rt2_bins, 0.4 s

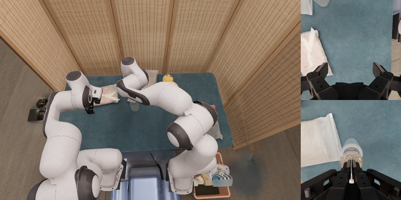R 463 111 263, 0 0 -100, -97 25 0, 3. L 325 341 306, 0 0 -100, -100 1 0, 85. Camera -108 -20 1243, 47 1 -88, 4 -100 2

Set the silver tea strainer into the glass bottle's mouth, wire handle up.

0 129 135 129 128 128 128 255 128 128 128 128 128 128 0
